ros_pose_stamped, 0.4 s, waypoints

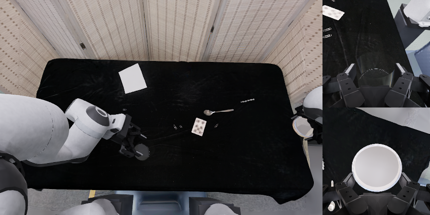R 358 -542 205, 0 0 -100, -95 -32 0, 82. L 288 90 98, -25 -69 -67, -96 10 25, 70. Camera 133 -9 861, 41 2 -91, 4 -100 -1
right_pose: {position: {x: 0.3580, y: -0.5417, z: 0.2053}, orientation: {x: 0.811, y: -0.585, z: -0.001, w: 0.001}}
right_gripper: {position: 0.0816}
left_pose: {position: {x: 0.2881, y: 0.0903, z: 0.0980}, orientation: {x: 0.649, y: -0.645, z: 0.171, w: 0.365}}
left_gripper: {position: 0.0700}

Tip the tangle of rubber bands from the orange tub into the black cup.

right_pose: {position: {x: 0.3581, y: -0.5415, z: 0.2054}, orientation: {x: 0.811, y: -0.585, z: -0.001, w: 0.001}}
right_gripper: {position: 0.0420}
left_pose: {position: {x: 0.3649, y: 0.1529, z: 0.0770}, orientation: {x: 0.678, y: -0.694, z: 0.045, w: 0.236}}
left_gripper: {position: 0.0327}
